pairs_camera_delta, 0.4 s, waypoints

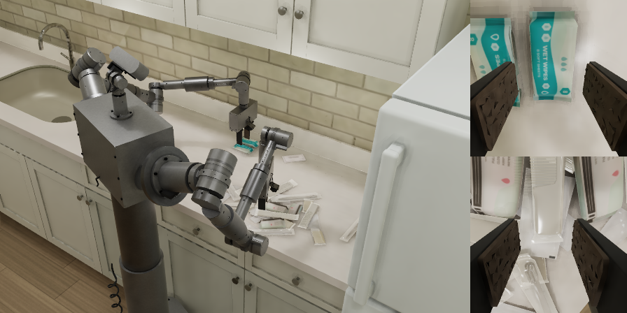R 101 168 1899, 0 82 57, -22 55 -80, 37. L 35 -77 2265, 0 82 58, -57 47 -67, 47. Camera 1275, 0 -83 -56

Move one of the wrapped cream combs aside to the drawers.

R: position x=-4 y=+29 z=+14 rotation rx=-0.4 ry=-1.2 rz=-0.2 grip=+1 | L: position x=-2 y=+4 z=+3 rotation rx=+0.0 ry=-0.6 rz=+0.1 grip=-1
